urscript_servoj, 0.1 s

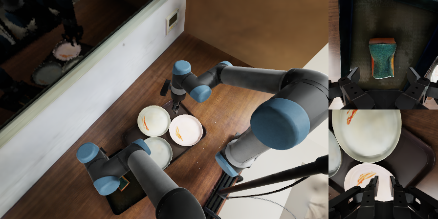R joints -199 -89 131 -123 -82 -37, 399 -206 112, -9 18 -98, 28 -94 -19, 22. L joints -197 -75 120 -120 -92 -8, 440 241 73, -25 4 -97, -15 -99 0, 85. Camera 178 221 1065, 26 -37 -89, -82 -57 0
servoj([-3.4749, -1.5592, 2.2786, -2.1463, -1.4338, -0.6413]) # right
rq_move(189) # right
servoj([-3.4448, -1.3089, 2.0925, -2.0985, -1.6100, -0.1423]) # left
rq_move(0) # left

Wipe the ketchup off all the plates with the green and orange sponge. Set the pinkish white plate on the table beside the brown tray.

servoj([-3.5915, -1.5063, 2.2652, -2.0705, -1.4118, -0.9297]) # right
rq_move(190) # right
servoj([-3.4428, -1.3084, 2.0944, -2.0967, -1.6112, -0.1422]) # left
